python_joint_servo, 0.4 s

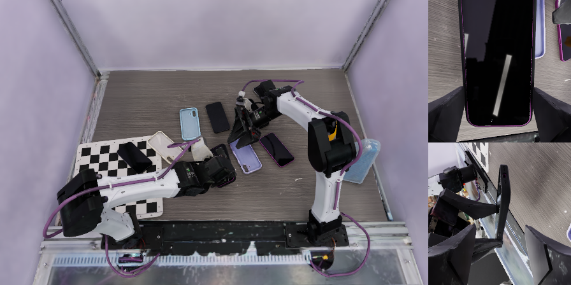R joints 20 116 87 -54 -59 9, 295 -43 132, -23 83 -50, 12 -49 -86, 60. L joints -66 82 51 -26 -30 -81, 192 4 105, 65 -24 -72, 22 -85 48, 75. Camera -162 16 953, 48 1 -87, -1 -100 -2
right.servo_j([0.343, 2.021, 1.527, -0.949, -1.032, 0.153])
right.gripper.move(0.060)
left.servo_j([-1.153, 1.430, 0.895, -0.447, -0.526, -1.415])
left.gripper.move(0.075)

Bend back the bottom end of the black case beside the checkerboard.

right.servo_j([0.392, 2.065, 1.524, -0.867, -1.020, 0.262])
right.gripper.move(0.050)
left.servo_j([-1.153, 1.430, 0.895, -0.447, -0.528, -1.415])
left.gripper.move(0.058)
